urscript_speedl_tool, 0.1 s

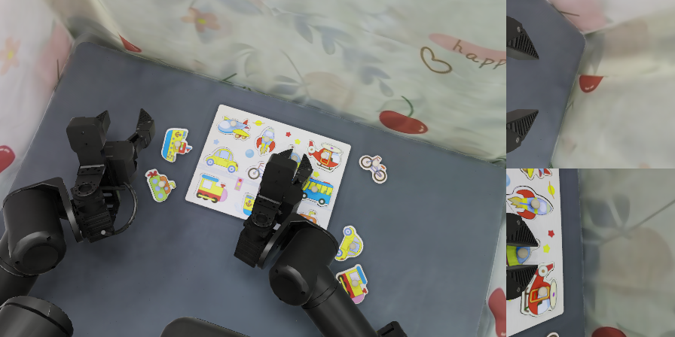R 87 986 262, 29 64 71, 93 -1 -37, 24. L -246 898 323, -4 61 79, 100 0 5, 63. Camera 1015, 0 97 24, 100 0 0

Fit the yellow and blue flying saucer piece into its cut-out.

speedl(in_tool([0.114, 0.166, -0.063, -0.30, 0.02, 0.32]), a=5) # right
rq_move(173) # right
speedl(in_tool([0.000, 0.000, 0.000, 0.00, 0.00, 0.00]), a=5) # left
rq_move(104) # left
